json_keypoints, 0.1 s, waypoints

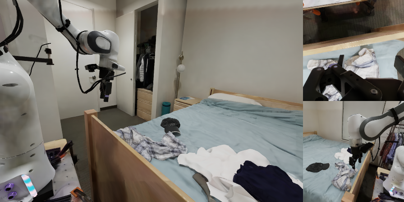R 313 142 407, -17 -4 -99, 15 99 -6, 88. Camera 82 -503 594, 64 72 -26, 75 -65 6
{"arm": {"points": [333.2, 146.4, 525.4, 305.4, 88.6, 410.4, 321.1, 195.7, 403.9]}}

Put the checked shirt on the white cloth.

{"arm": {"points": [369.4, 126.5, 509.6, 342.1, 70.2, 393.8, 366.9, 175.5, 387.4]}}
